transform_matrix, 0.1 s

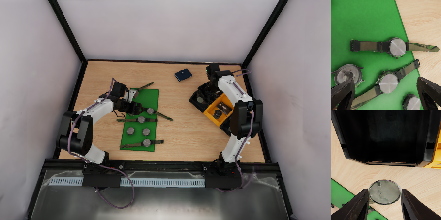R 365 -206 122, 14 22 -96, -75 -61 -25, 39. L 308 157 86, 30 -49 -82, -37 -85 37, 75. Camera -203 19 972, 50 -2 -87, 1 -100 3
right matrix: 0.644 -0.752 0.138 0.365 -0.760 -0.610 0.224 -0.206 -0.085 -0.250 -0.965 0.122; gripper: 0.039
left matrix: 0.880 -0.368 0.299 0.308 -0.192 -0.852 -0.486 0.157 0.434 0.371 -0.821 0.086; gripper: 0.075

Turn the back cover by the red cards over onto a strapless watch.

right matrix: 0.655 -0.665 0.360 0.359 -0.730 -0.433 0.529 -0.142 -0.196 -0.609 -0.768 0.160; gripper: 0.033
left matrix: 0.719 -0.583 0.377 0.307 -0.119 -0.638 -0.760 0.112 0.684 0.502 -0.529 0.143; gripper: 0.076
